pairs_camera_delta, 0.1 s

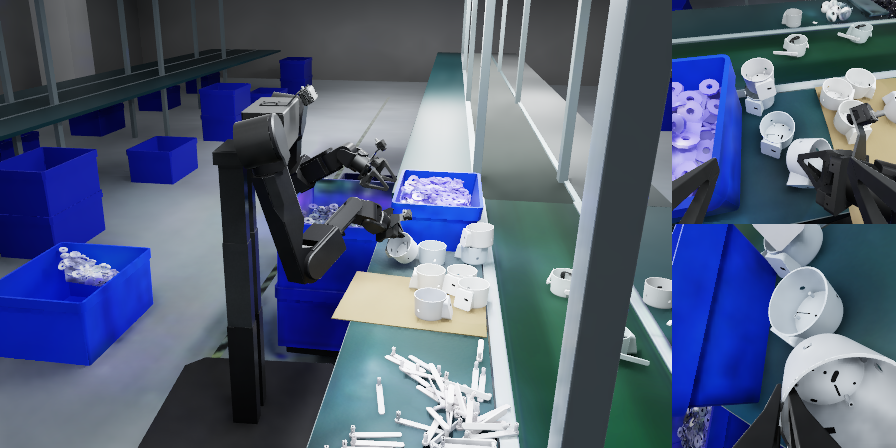R 209 34 2005, 67 38 64, -3 87 -49, 5. L 171 -131 2001, 81 58 -10, -34 33 -88, 99. Base. Camera 825, 0 -94 -34

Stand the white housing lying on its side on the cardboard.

R: position x=-5 y=-8 z=-15 rotation rx=+0.3 ry=+0.0 rz=+0.0 grip=-5 | L: grip=+1 | base forward=+0 left=+0 turn_left=+0.0
